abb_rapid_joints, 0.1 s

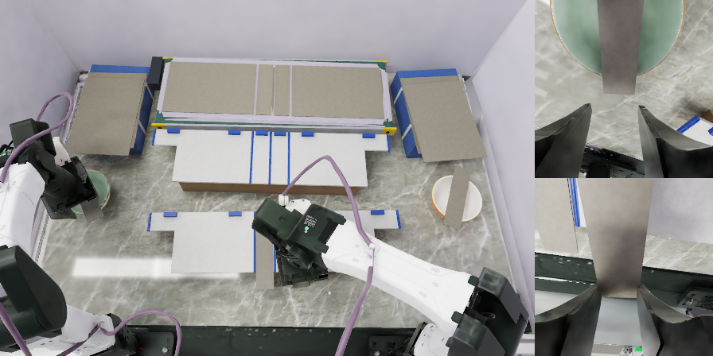R joints 56 95 74 -66 2 46, 141 -56 122, 6 3 -100, 18 -98 -2, 38. L joints 20 94 72 -55 -3 -10, 288 419 112, 17 12 -98, 52 -85 -2, 49. Camera 6 6 914, 41 1 -91, 2 -100 0
T_ROB_R: MoveAbsJ [56.4,95.5,74.4,-66.2,1.7,45.9], vmax, fine, tool0;
T_ROB_R: g_MoveTo 37.6;
T_ROB_L: MoveAbsJ [20.4,94.5,71.6,-55.3,-3.5,-10.1], vmax, fine, tool0;
T_ROB_L: g_MoveTo 49.5;

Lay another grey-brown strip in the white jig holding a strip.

T_ROB_R: MoveAbsJ [60.0,99.8,71.6,-59.4,5.0,58.3], vmax, fine, tool0;
T_ROB_R: g_MoveTo 30.4;
T_ROB_L: MoveAbsJ [20.3,94.4,71.2,-54.1,-2.9,-9.7], vmax, fine, tool0;
T_ROB_L: g_MoveTo 48.6;
